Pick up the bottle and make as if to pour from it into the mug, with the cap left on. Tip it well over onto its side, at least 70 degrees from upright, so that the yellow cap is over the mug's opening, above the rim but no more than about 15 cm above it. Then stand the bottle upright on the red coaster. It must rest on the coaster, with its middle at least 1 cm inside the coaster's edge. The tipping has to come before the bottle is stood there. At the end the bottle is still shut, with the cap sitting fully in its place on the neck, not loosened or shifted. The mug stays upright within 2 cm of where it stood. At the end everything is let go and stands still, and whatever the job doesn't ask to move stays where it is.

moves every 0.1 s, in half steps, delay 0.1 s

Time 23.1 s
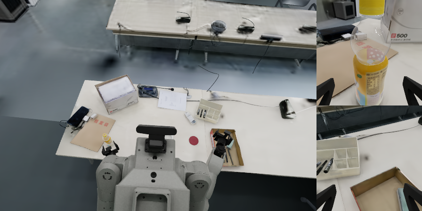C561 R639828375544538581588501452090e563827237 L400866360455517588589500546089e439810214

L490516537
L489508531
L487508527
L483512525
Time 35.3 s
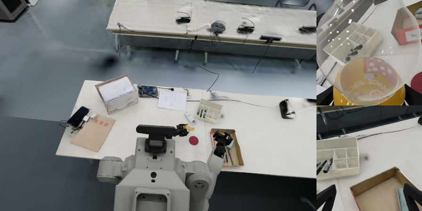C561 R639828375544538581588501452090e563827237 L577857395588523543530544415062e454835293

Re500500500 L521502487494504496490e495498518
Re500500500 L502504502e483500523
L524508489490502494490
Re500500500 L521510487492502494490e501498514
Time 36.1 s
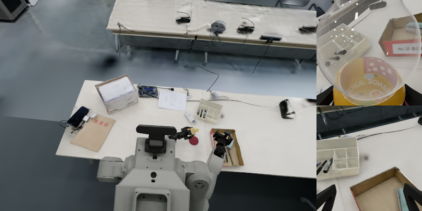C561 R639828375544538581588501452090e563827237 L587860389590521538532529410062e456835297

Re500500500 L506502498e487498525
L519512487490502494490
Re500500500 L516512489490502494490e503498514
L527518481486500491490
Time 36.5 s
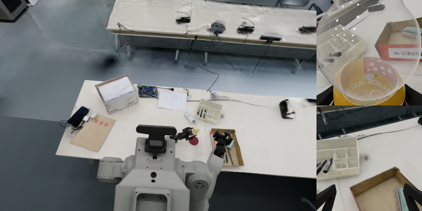C561 R639828375544538581588501452090e563827237 L590861388590520538533523408062e456834300

Re500500500 L523510479492502492490e504498510
L527508481488502491490
L523510481483504489490
Re500500500 L514510489488502493490e504498508
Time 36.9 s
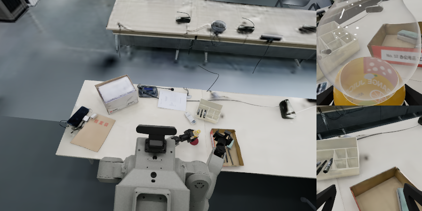C561 R639828375544538581588501452090e563827237 L594864384592519536533514407062e457834301

L511512485488502493490
L513512481488504491490
L510512492488500491490
L510514492492500494490
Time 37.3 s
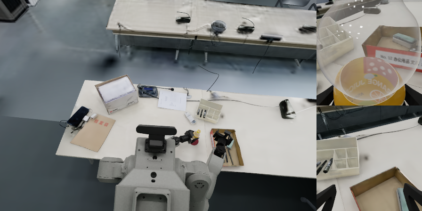C561 R639828375544538581588501452090e563827237 L595867383592518534534503406062e459834302

L510510490e500498510
L508510492e497498514
L504516492
L498512502
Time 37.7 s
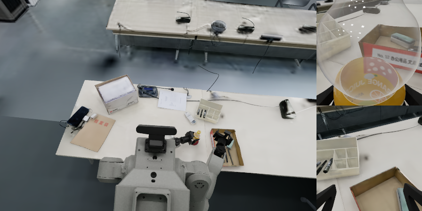C561 R639828375544538581588501452090e563827237 L597870381593517533534500406062e460834302

L498506502
hold
hold
hold
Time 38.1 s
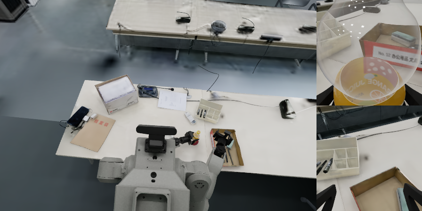C561 R639828375544538581588501452090e563827237 L597871381593517533534500406062e460834303

hold
hold
hold
L500500500500500500529
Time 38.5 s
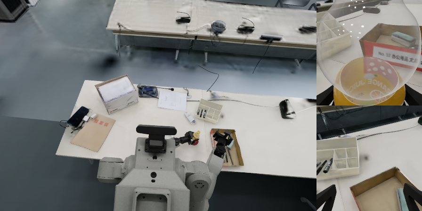C561 R639828375544538581588501452090e563827237 L596871381593517533534500406062e460834303

L500500500500500500529
L500500500500500500524
L502500498500500500505
hold
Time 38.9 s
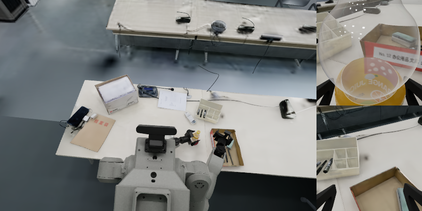C561 R639828375544538581588501452090e563827237 L596871382593516533534500406089e459834303

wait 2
L475488489
L449476480
L431470479
L439496481
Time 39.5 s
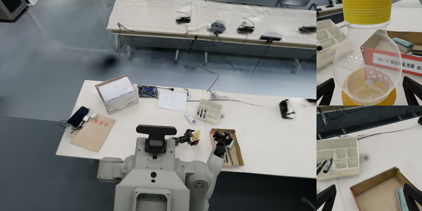C561 R639828375544538581588501452090e563827237 L593864380593514533533501406089e454834301

L429480475
L416448470
L441450477
L470492493
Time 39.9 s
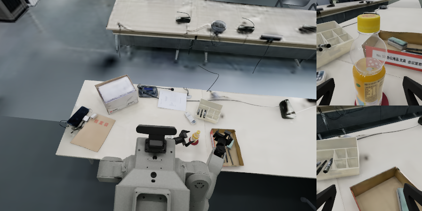C561 R639828375544538581588501452090e563827237 L580857376593514533534501406089e442836296

L494518496
L502504496
hold
hold
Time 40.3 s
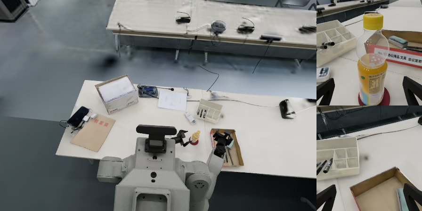C561 R639828375544538581588501452090e563827237 L577858376593516534534501406089e438835295

hold
hold
hold
hold
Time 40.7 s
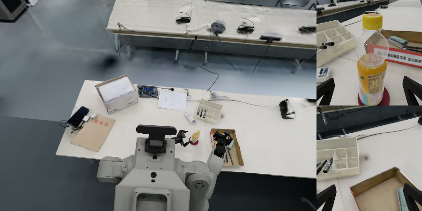C561 R639828375544538581588501452090e563827237 L577858376593516534534501406089e438835294

hold
hold
hold
hold
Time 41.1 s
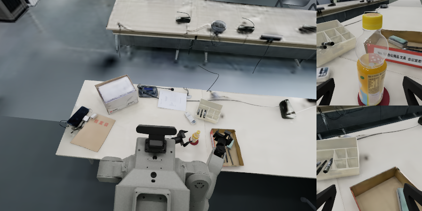C561 R639828375544538581588501452090e563827237 L577858376593516534534501406089e438835294

hold
hold
hold
hold
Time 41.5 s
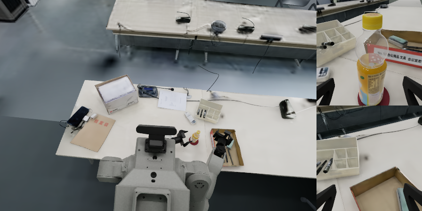C561 R639828375544538581588501452090e563827237 L577858376593516534534501406089e438835294

done
